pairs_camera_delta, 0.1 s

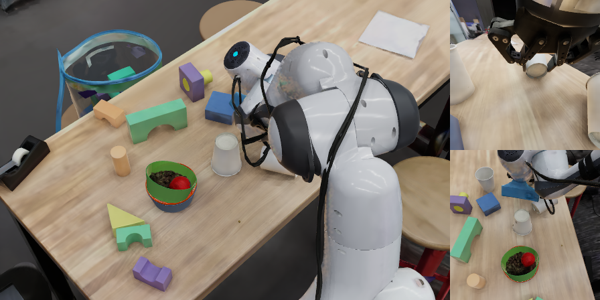R 188 -82 1471, 48 35 80, 44 70 -57, 59. Camera 1130, 0 -63 -78

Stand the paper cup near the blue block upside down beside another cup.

position x=+3 y=-2 z=-1 rotation rx=+0.0 ry=-0.1 rz=+0.2 grip=-1
